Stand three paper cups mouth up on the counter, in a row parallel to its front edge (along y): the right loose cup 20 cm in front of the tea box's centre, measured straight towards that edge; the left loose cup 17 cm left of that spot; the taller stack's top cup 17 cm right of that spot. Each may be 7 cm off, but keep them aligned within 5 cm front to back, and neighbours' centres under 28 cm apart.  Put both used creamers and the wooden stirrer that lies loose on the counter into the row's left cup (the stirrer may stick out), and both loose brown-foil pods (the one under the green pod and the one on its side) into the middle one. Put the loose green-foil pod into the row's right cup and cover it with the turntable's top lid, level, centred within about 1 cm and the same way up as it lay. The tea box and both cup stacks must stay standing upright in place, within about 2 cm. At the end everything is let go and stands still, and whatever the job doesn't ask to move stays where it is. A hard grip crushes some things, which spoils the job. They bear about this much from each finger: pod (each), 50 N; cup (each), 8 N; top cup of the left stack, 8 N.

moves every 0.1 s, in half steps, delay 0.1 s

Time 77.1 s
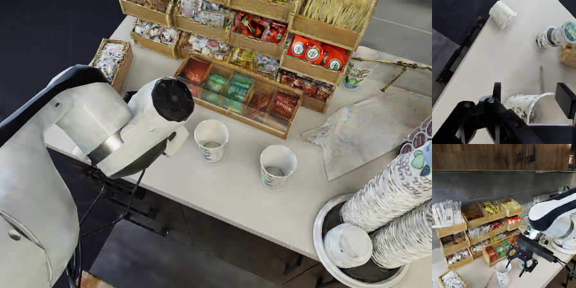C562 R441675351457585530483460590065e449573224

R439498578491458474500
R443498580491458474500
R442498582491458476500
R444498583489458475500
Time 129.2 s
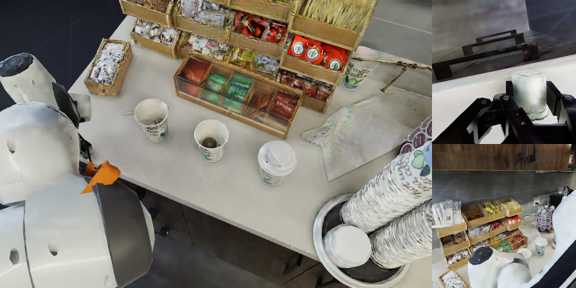C562 R405710352500600497419502559040e456587261

R497504501505500503460
R501458498503500502460
R507410495
R529370493500504500490
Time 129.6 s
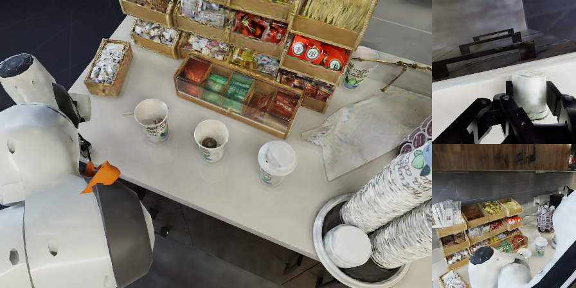C562 R404709353499600499419500559040e456586260

R550340489498506499490
R572350486497506501490
R587372485497508501490
R590408482496508502490
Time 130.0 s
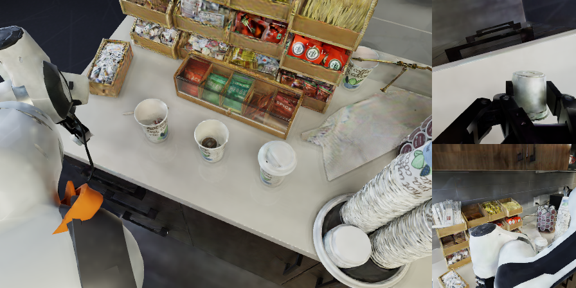C562 R413688354500600502423499563040e455580249

R590434482494508503490
R590454480494506503490
R588462479494506503490
R586464478494506503490
